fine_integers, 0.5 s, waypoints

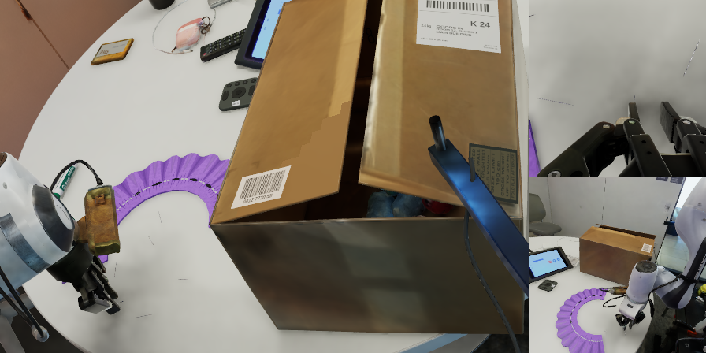R 422 234 27, -1 0 -100, -82 -57 1, 27. Camera -4 -561 871, 56 48 -67, 31 -88 -36
42246,23413,2651,27786,-14525,-121,2691

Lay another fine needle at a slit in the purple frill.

43156,24067,2102,27953,-14386,35,2630
